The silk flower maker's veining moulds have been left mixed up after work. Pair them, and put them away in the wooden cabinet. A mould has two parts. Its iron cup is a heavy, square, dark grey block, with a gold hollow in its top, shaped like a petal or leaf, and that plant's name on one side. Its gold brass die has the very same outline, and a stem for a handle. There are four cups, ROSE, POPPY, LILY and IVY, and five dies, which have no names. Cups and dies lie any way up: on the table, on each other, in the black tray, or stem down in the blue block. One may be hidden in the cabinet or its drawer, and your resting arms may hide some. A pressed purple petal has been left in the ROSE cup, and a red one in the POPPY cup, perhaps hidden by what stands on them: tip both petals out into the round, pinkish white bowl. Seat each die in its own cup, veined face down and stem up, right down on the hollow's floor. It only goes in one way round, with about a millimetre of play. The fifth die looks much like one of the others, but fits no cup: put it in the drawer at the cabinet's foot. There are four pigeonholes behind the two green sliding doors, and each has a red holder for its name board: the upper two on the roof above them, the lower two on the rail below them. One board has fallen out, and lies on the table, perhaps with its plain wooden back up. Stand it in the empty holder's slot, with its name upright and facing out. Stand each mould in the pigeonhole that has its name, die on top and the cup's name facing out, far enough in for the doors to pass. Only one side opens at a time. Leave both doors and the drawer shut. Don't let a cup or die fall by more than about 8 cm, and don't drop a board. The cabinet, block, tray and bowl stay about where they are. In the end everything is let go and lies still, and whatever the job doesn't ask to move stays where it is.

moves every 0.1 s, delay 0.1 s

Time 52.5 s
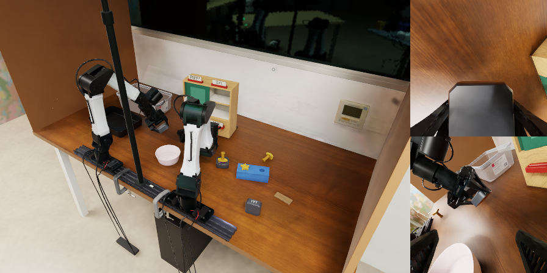C535 R473697542434516574568554549092 L442714577540588525581453536060

R484503502498488506500 L531464484491503466490
R487502501498491504500 L531463483491504466490
R489503501498493503500 L531463480490506466490
R490503502498494503500 L531463478489508466490
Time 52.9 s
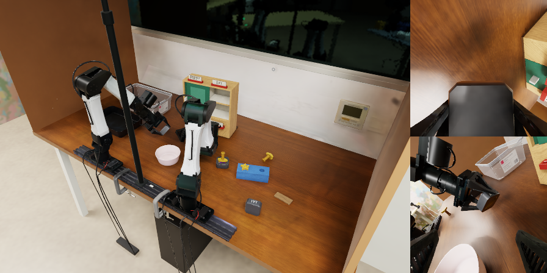C535 R470697543429514569562557553092 L446713571561578517567438542060

R491503502498494503500 L531463476489510467490
R491503502498494502500 L531463474488511467490
R493503501499496502500 L530465472487514469490
R496502500 L528470470486516472490
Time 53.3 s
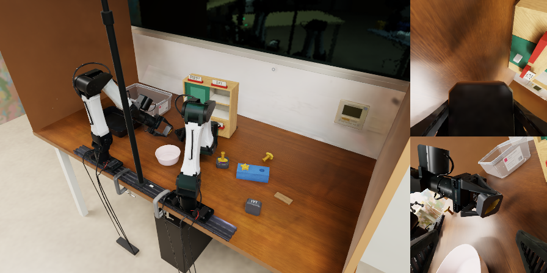C535 R469698543426513566559559555092 L452710565580559508550426546060

R498502500 L521475475488514479490
L519475477489514481490
L519473478491514481490
L517474483494513484490
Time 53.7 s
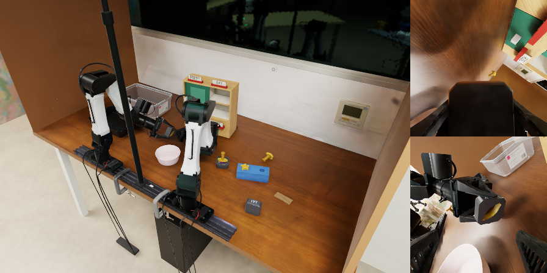C535 R468698543425513565558560555092 L455709559589546497540424551060

L516476481493514485490
L516476481495514484490
L515476482496514485490
L513477481495514487490
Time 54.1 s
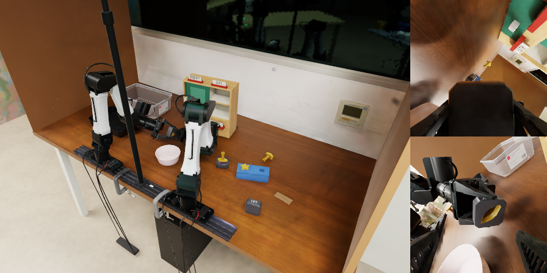C535 R468698543425512565558560556092 L458707556593536491535423553060

L513477482495514488490
L513477483496515487490
L512477483496515487490
L512477483497515487490
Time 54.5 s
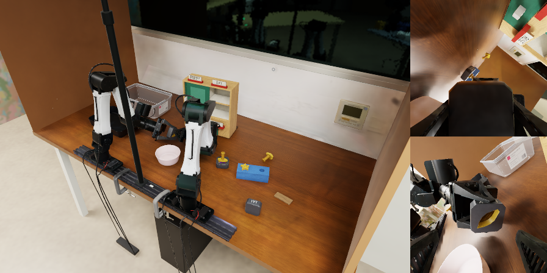C535 R468698543425512565558560556092 L459706553594530484534423555060

L511478486498513489490
L509479488499511491490
L508480491500510492490
L508480493501509492490
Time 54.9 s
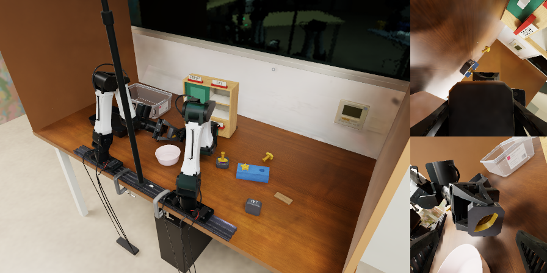C535 R468698543425512565558560556092 L460706551594526479533424556060

L508480493501509492490
L508480493502508492490
L507482495501508493490
L506486497501506495490
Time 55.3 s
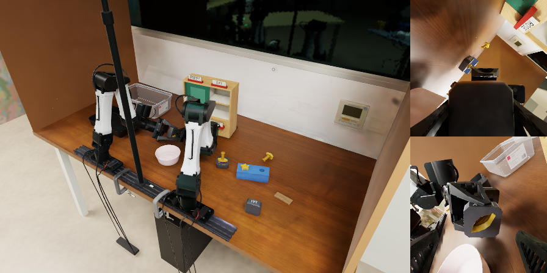C535 R468698543425512565558560556092 L461704550594523476533423555060

L505489500502504496490
L502494500
L501497500
L501498501
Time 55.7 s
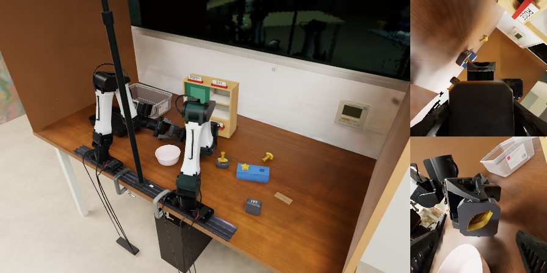C535 R468698543425512565558560556092 L462701549594519472532422553060

L501498502
L501499501
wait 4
R493502506
R487504511499502500500
R488504510
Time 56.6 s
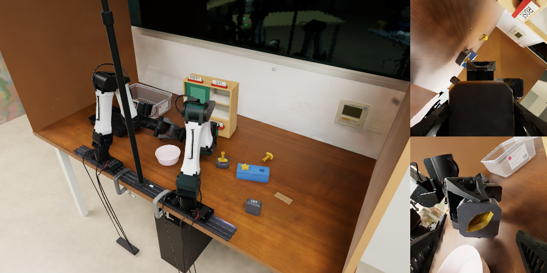C535 R466698544424512564557559557092 L462701549594519471532421553060

R491503511498503500500
R494502512499503500500
R493502512
R495502509
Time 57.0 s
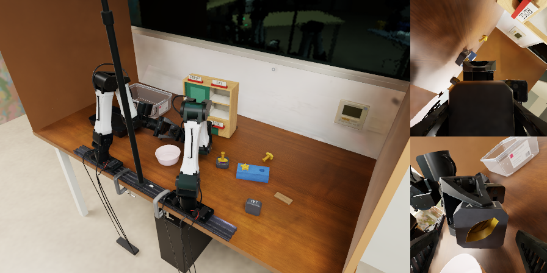C535 R462699547425513565558560556092 L462701549594519472532421553060

R497501507
R497500507
R496500508
R495501508
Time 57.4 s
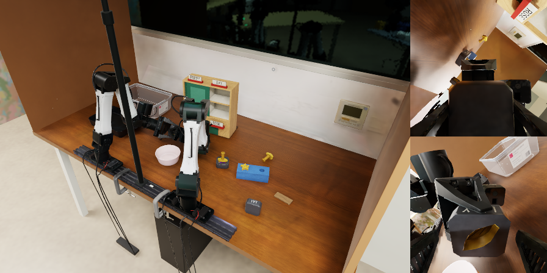C535 R460700549425513565558560555092 L462701549594519472532421553060

R495500507
R497500505
R499500503
R501500502
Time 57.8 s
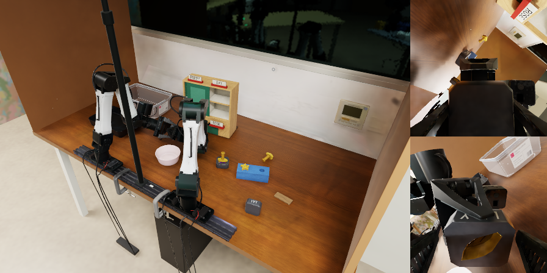C535 R458700550425513565558560555092 L462701549594519472532421553060

R501500502
hold
hold
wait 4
R500500500500500500460
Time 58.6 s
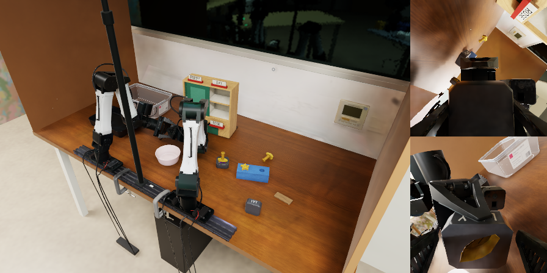C535 R459700551426513566559560554092 L462701549594519472532421553060

R500500500500500500460
R500500500500500500460
R500500500500500500460
R500500500500500500460
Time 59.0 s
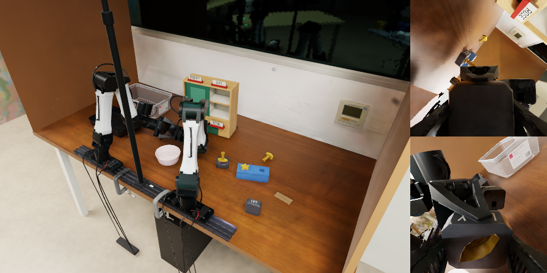C535 R459700551426513566559560554060 L462701549594519472532421553060

R500500500500500500460
hold
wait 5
R500499500 L499500500499500500528
R500498500501500500490 L499500500499500500528
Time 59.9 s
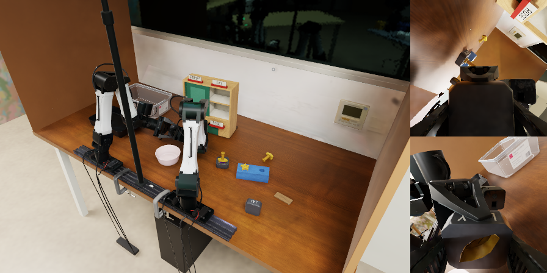C535 R459700551426513566559560554060 L462701549594519472532421552064

R500497500 L499501500499500501523
R499491500504499500490 L499509501497498504500
R498490499504498500490 L489507505497498503500
R498489499504498500490 L480505510498497503500
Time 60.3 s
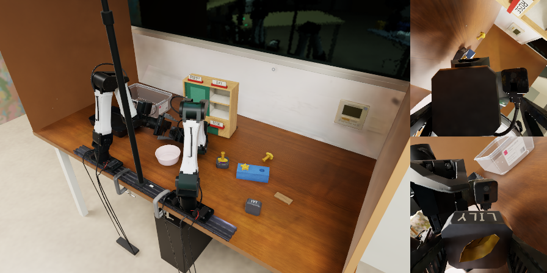C535 R459703551427516567560562550060 L462699549594518471531420551087

R504484494505499499490 L474501511499498502500
R510480490505500497490 L472500509
R509475490506502493490 L478500505503499500500
R509468493509504489490 L484501504506499500500
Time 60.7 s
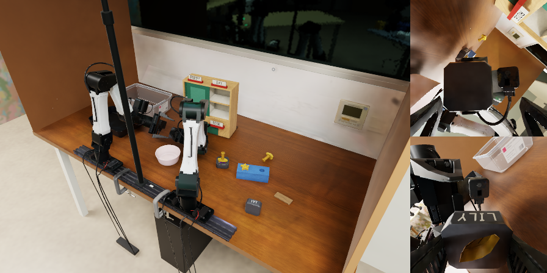C535 R460704549428519567561564547060 L455698553594519472531421553087

R516463502512507483490 L488503501506498501500
R523465508513509478490 L490506502506497502500
R530471511513509474490 L491507502506496503500
R536473516514509472490 L490509503506495505500
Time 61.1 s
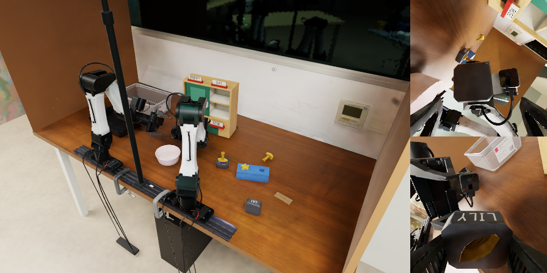C535 R463701548435530570571556542060 L453696553594519473531418548087

R541472520514507470490 L490510505506494506500
R543468523515505468490 L490510507507494506500
R544466522514502468490 L490511507508493506500
R545467520513500468490 L490510508509493506500
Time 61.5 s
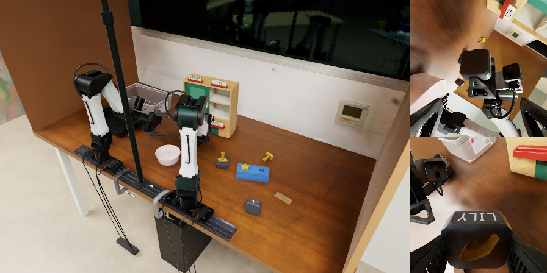C535 R473704549450548572586538534060 L451695553594523476531415543087

R546469517511497468490 L489511508510493507500
R547470516509496468490 L488511509510493508500
R547471514508493469490 L487511510512493509500
R547471513507492469490 L487510511514493510500
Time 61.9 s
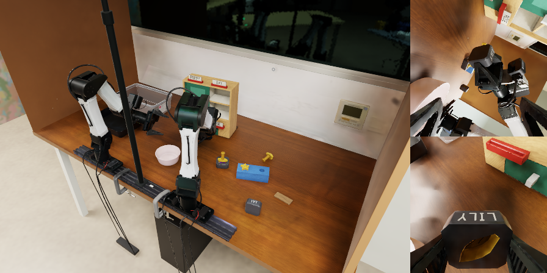C535 R486706550465564568593515534060 L449694553594529482533413535087

R547475510505490470490 L486509514516493511500
R547480507502489472490 L486507516518493511500
R548485505499487473490 L485505520522493513500
R548490503497486475490 L484502522524494514500
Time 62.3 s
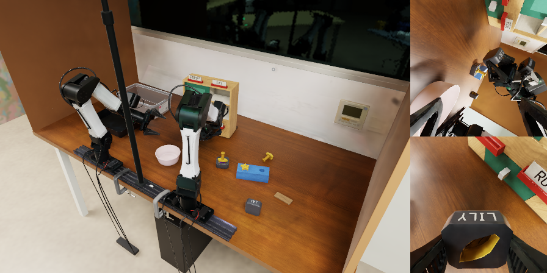C535 R499704548478576561591494541060 L445695554592538490540412525087

R547493501495485476490 L483500525526495516500
R546494499494484477490 L483499527527496517500
R546493498493482479490 L483499526527497518500
R547494497492482480490 L483500525526498519500
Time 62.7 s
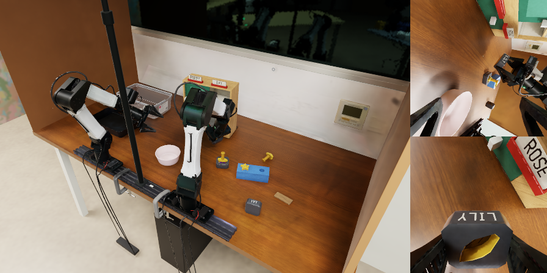C535 R511707545487587547582483554060 L440693557586551501551414506087

R547495495491481481490 L482500525525499520500
R546496494490480483490 L482500526525500521500
R545497492489479485490 L481499526524501522500
R545498492489479486490 L481499524524502523500
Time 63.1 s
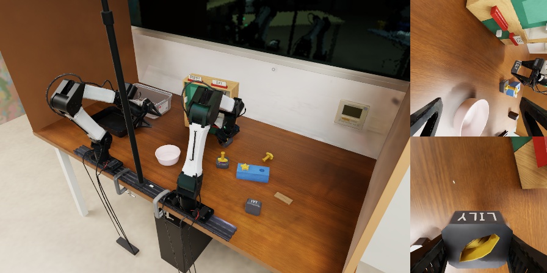C535 R524710541493595530569483570060 L436692562577563513564424487087

R546500491488478487490 L481498523523503524500
R545501491487478489490 L481498522522504524500
R546504493486478491490 L480498523521505525500
R545506494487478492490 L480498521519505524500
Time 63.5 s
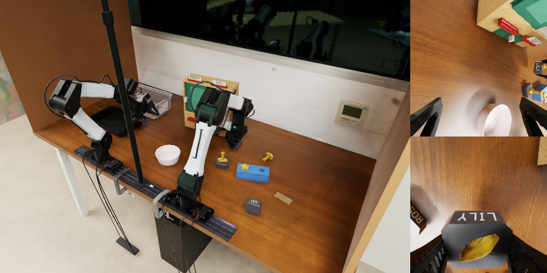C535 R535713538497599513552491585060 L432690566565573523576443469087

R535503496492483494490 L484500518514503519500
R527505498495488495490 L485501516512503519500
R519506498496491497490 L485502514510503519500
R517508499496493497490 L486502515510503519500
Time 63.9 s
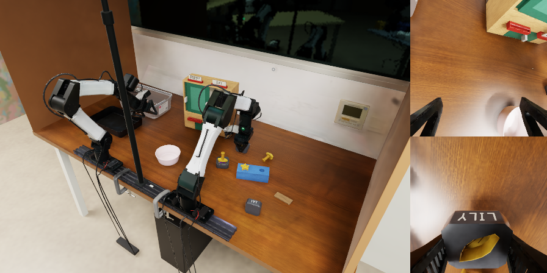C535 R544718538500600504538497592060 L428688570554578531581460457087

R514504497497495498490 L488504513507502515500
R512503496498497498490 L487504512507502516500
R511500497 L487504512507502517500
R510500497 L487502513507503517500
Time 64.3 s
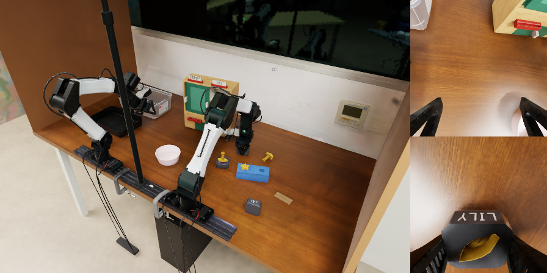C535 R545722538499600501534500594060 L426687572547581535583474451087

R510501497 L488503512506502515500
R509500495 L487503511506502515500
R508498494 L487503510505502516500
R508498494 L488503510504501515500
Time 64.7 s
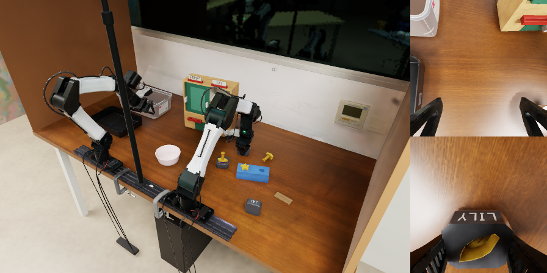C535 R546723539500600501533499594060 L424686573540583538583485446087

R507498494 L490503510504501513500
R507498494 L489503509504501513500
R507498494 L491504508502500511500
R506498495 L492504507501499509500
